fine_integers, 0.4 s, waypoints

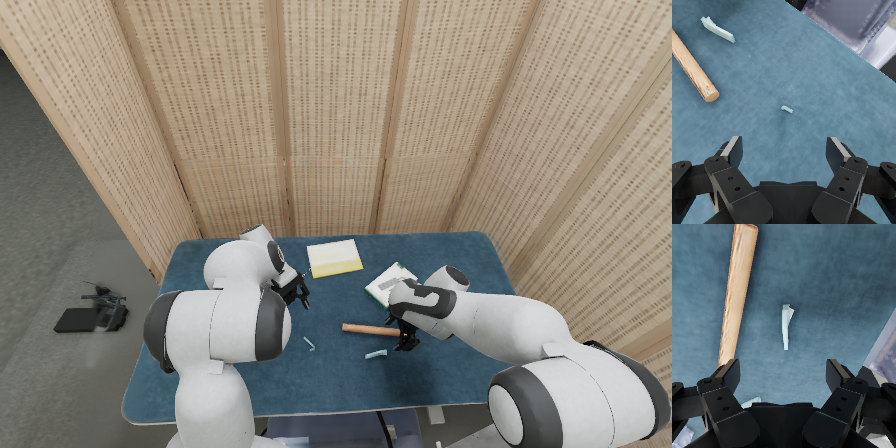R 361 -139 140, -7 36 -93, -98 -21 -1, 76. L 427 166 136, -38 -39 -84, -72 69 0, 76. Camera -98 73 1154, 67 -3 -74, 0 -100 3
36106,-13856,13977,-22301,17990,4206,7568,42698,16611,13592,10190,-23890,2941,7609

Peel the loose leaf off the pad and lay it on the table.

36047,-13947,14304,-22321,18048,4304,8493,42857,16702,13874,10182,-23880,2935,8493
